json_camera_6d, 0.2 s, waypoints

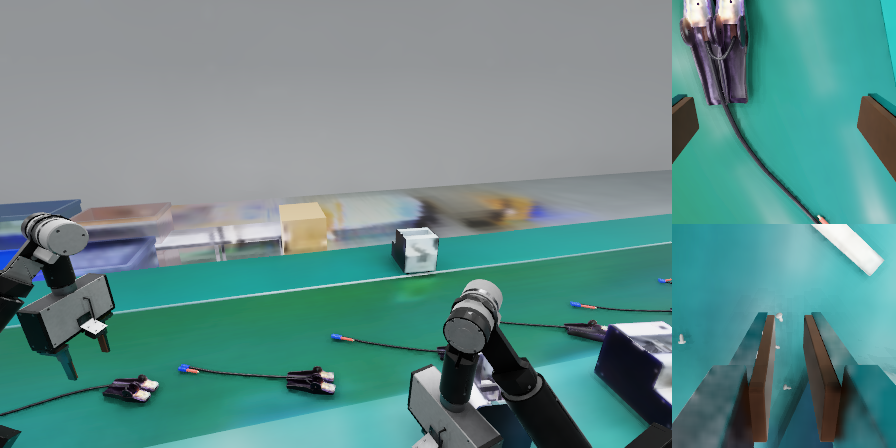R 173 415 535, 0 93 37, -42 -34 84, 12. L -514 282 666, 2 94 33, -17 33 -93, 70. Base. Camera 626, -2 -94 -34
{"right": {"position": [0.173, 0.415, 0.535], "rotation": [-0.906, 0.155, -0.393, -0.422, -0.336, 0.842], "gripper": 0.012}, "left": {"position": [-0.514, 0.282, 0.666], "rotation": [0.985, 0.038, -0.167, -0.170, 0.332, -0.928], "gripper": 0.070}, "base": [0.000, 0.000, 0.000]}

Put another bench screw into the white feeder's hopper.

{"right": {"position": [0.177, 0.437, 0.541], "rotation": [-0.851, 0.192, -0.490, -0.526, -0.290, 0.800], "gripper": 0.011}, "left": {"position": [-0.515, 0.282, 0.666], "rotation": [0.986, 0.037, -0.165, -0.168, 0.331, -0.928], "gripper": 0.070}, "base": [0.000, 0.000, -0.001]}
